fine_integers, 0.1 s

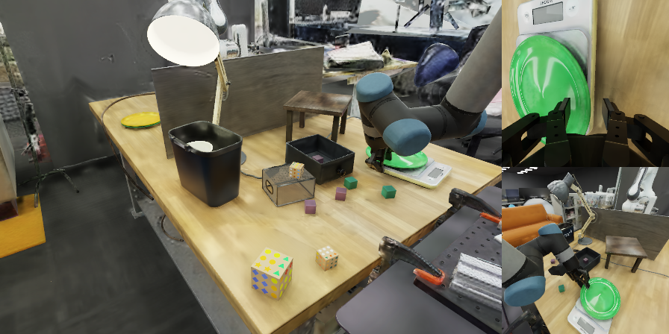R 520 -221 44, 5 -52 -85, -10 84 -53, 39. Camera 136 555 466, 69 -53 -48, -62 -79 -2
51957,-22099,4438,-1722,29943,-8522,3873

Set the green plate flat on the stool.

52058,-22231,4509,-1696,29895,-8591,0
